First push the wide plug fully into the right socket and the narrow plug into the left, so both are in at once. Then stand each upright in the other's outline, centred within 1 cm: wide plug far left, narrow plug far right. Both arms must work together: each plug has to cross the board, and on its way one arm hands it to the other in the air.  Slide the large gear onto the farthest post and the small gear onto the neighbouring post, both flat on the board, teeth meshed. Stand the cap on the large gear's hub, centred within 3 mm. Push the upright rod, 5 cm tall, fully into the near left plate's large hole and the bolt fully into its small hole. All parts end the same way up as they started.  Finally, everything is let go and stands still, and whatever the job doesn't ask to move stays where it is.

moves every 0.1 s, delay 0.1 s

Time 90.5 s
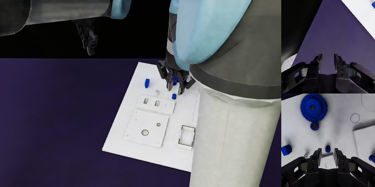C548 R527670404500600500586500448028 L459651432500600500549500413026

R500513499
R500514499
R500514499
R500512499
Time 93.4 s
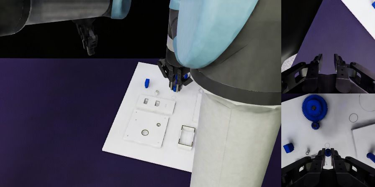C548 R527666404500600500586500448012 L459651432500600500549500413026

hold
R503500516
R513503551
R522508580
R523511574
R513509539
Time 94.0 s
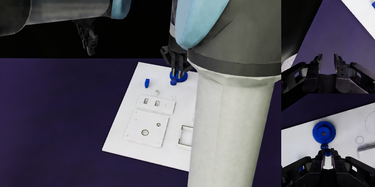C548 R531667423500600501586500448012 L459651432500600500549500413026

R504506510
R501504499
R501504499
R500504498
R500503499
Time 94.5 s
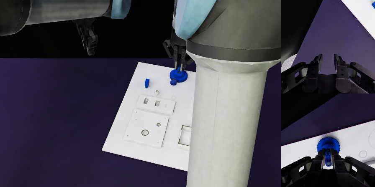C548 R533668429500600500586500448012 L459651432500600500549500413026

R500502499
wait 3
R500502500
R501504500
R501504500
